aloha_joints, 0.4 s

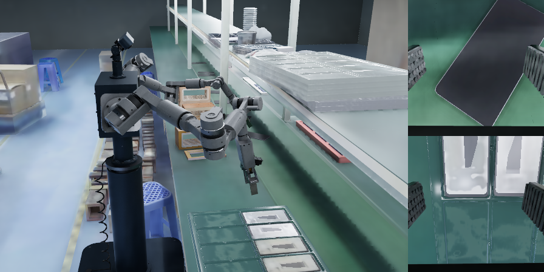R joints -50 30 68 -117 80 97 56, 437 -407 141, 19 0 -98, 0 -100 0, 79. L joints 48 55 -66 -72 -50 63 -19, 667 547 61, 56 -8 -82, -13 -99 1, 80. Camera 87 -1704 829, 13 93 -34, 99 -13 0
[0.837, 0.962, -1.155, -1.263, -0.871, 1.096, -0.333, 0.99, -0.879, 0.515, 1.185, -2.048, 1.397, 1.690, 0.978, 0.98]

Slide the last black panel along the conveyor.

[0.793, 0.920, -1.206, -1.080, -1.255, 1.067, 0.333, 1.00, -0.879, 0.515, 1.185, -2.048, 1.397, 1.690, 0.978, 0.99]
